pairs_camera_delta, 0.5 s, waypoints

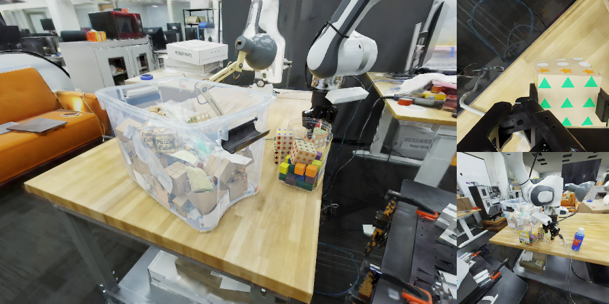R 319 -64 803, 1 88 47, -92 19 -34, 56. Camera 433, -2 -87 -49

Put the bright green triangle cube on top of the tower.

position x=-52 y=-82 z=-57 rotation rx=+1.3 ry=+17.1 rz=+9.1 grip=-40
